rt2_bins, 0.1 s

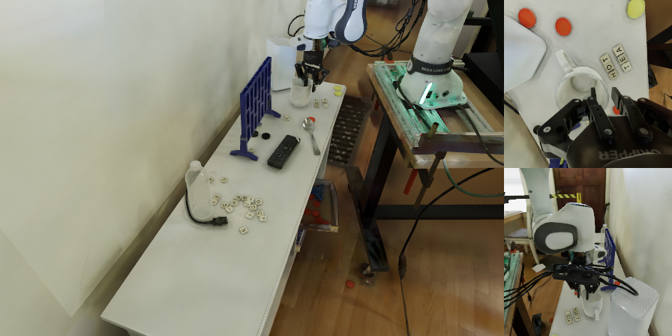R 348 -153 84, 1 -1 -100, -82 57 -1, 32. Camera 566 1070 825, 1 -72 -69, -100 0 -1

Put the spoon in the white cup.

0 128 128 133 128 128 128 163
